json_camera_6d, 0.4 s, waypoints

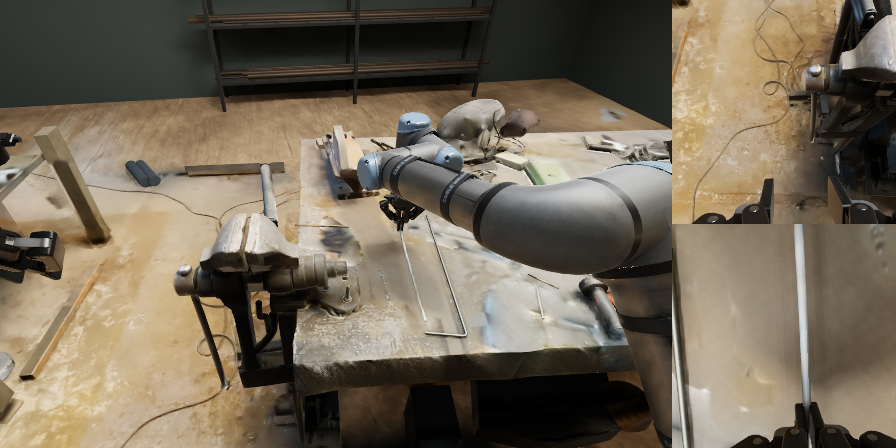R 183 7 1054, 0 78 62, -100 0 0, 6. L -366 57 450, -9 38 92, 99 -7 13, 40. Camera 712, 0 -78 -62
{"right": {"position": [0.183, 0.007, 1.054], "rotation": [0.003, 0.624, -0.782, -1.000, 0.002, -0.002], "gripper": 0.006}, "left": {"position": [-0.366, 0.057, 0.450], "rotation": [-0.111, -0.922, 0.371, 0.989, -0.067, 0.128], "gripper": 0.040}}

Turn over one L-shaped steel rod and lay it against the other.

{"right": {"position": [0.183, 0.027, 1.070], "rotation": [0.007, 0.615, -0.789, -1.000, 0.007, -0.004], "gripper": 0.000}, "left": {"position": [-0.366, 0.057, 0.449], "rotation": [-0.112, -0.921, 0.372, 0.990, -0.070, 0.126], "gripper": 0.040}}
